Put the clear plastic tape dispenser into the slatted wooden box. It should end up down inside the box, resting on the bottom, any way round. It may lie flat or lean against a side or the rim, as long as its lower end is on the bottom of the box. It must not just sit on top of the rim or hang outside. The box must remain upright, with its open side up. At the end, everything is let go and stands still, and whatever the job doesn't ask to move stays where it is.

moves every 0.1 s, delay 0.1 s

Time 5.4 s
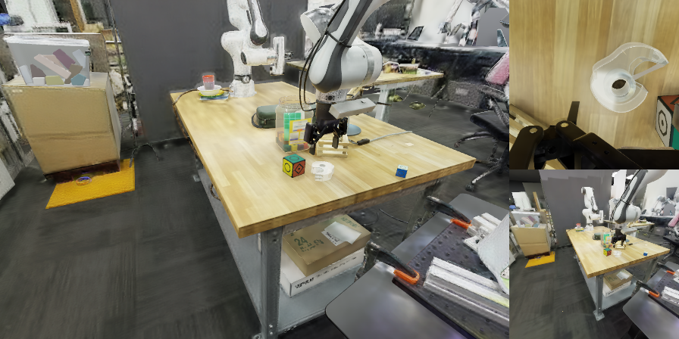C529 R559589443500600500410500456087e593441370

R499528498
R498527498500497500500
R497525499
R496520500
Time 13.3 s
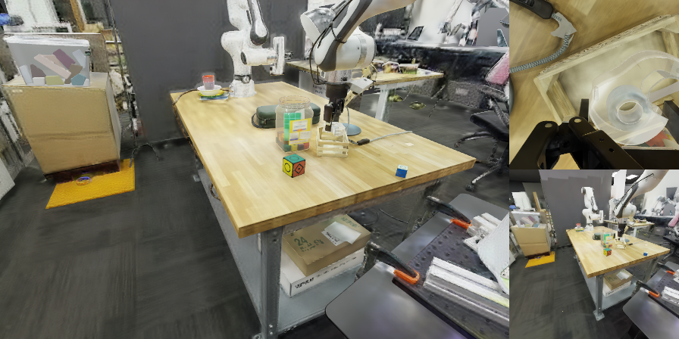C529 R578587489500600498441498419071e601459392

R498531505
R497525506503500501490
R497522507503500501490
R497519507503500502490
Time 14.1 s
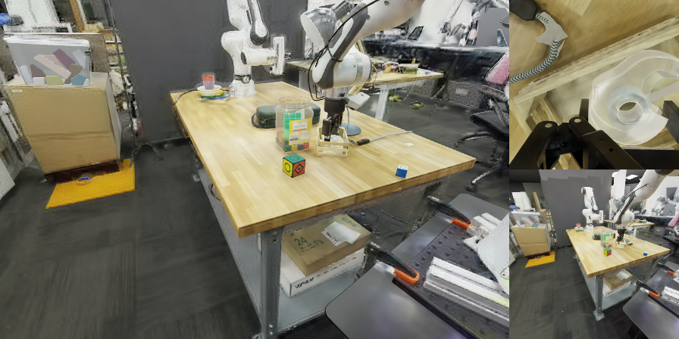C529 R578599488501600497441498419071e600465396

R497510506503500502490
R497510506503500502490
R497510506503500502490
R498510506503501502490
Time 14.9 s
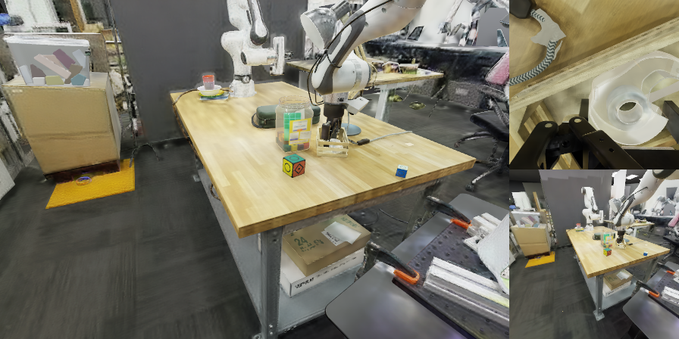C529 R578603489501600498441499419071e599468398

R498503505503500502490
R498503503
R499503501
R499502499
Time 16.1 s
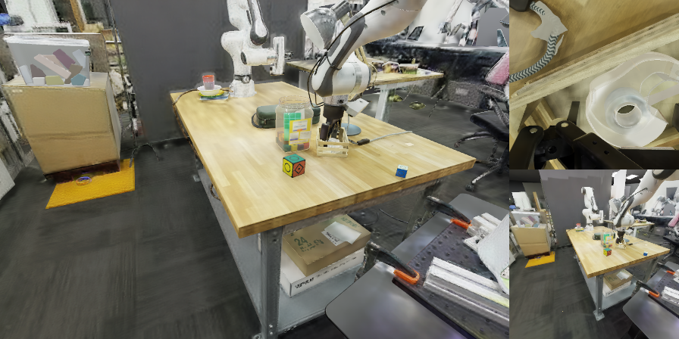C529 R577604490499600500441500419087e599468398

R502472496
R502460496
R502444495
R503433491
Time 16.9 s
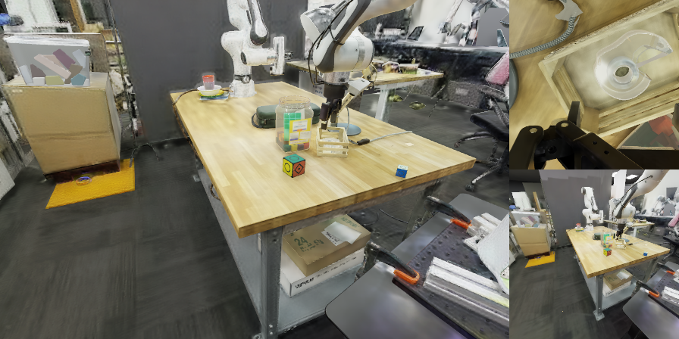C529 R575582493497600503441500419087e602458392

R510463484496500497500
R510477484496500496500
R510486485497500496500
R510490487497500496500
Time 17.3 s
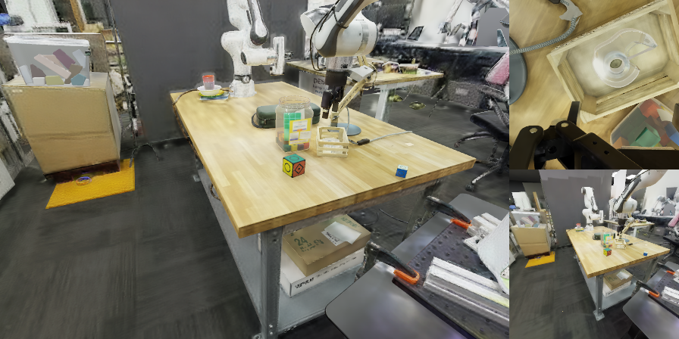C529 R575575492496600502441500419087e603453389

R509490488497500496500
R509488489498500496500
R508488491498500497500
R505490492
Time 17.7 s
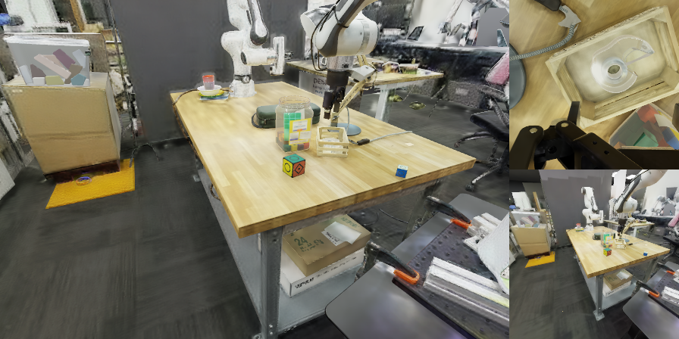C529 R577573490498600500441499419087e603452387

R502494495
R501499497
hold
R500503501
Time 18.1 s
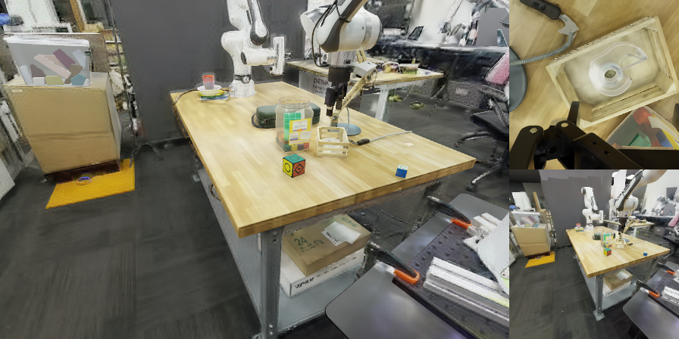C529 R578572488499600500441499419087e603451386

R499502502
R499501503
R499501503
R499501503
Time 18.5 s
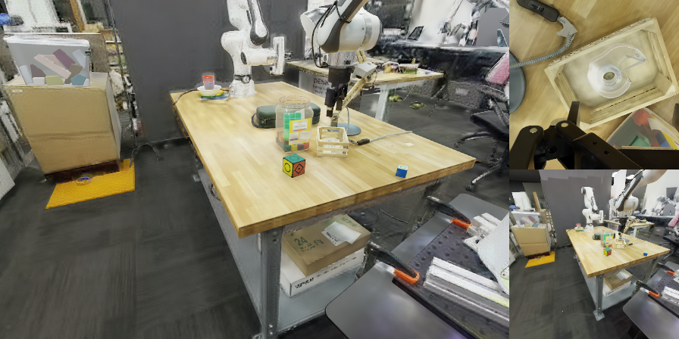C529 R578572488499600500441499420087e603451386

R499501503
R499501503
R499501503
R499501503
R499501503
R499501503
R499501503
R499501503
R499501503
R499502503
R499502502
R500502502
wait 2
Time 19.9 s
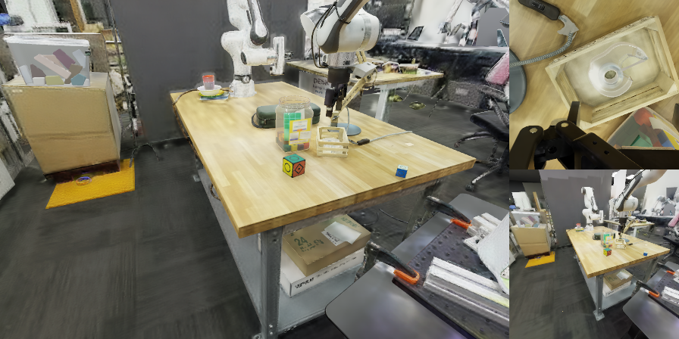C529 R578573489499600499441499420087e603451387

hold
hold
hold
hold
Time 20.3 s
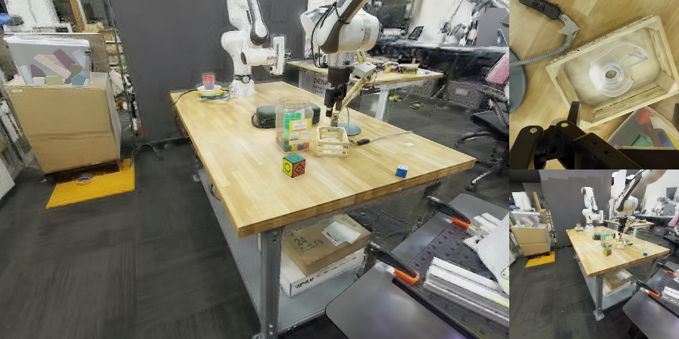C529 R578573489499600500441499420087e603451387

hold
hold
hold
hold
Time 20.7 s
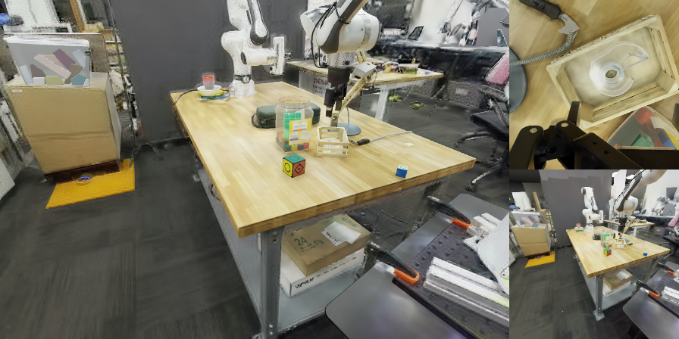C529 R578573489499600500441499420087e603451387

hold
hold
hold
hold
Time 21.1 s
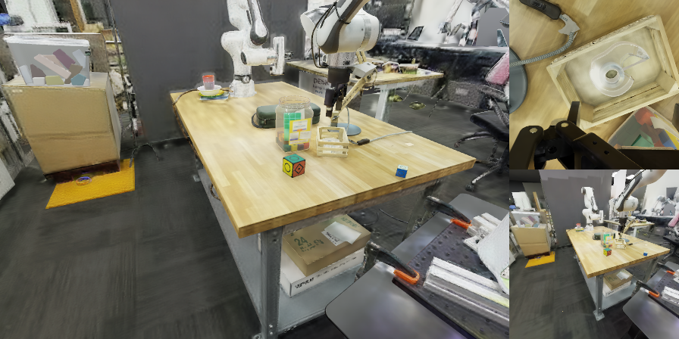C529 R578573489499600500441499420087e603451387

done
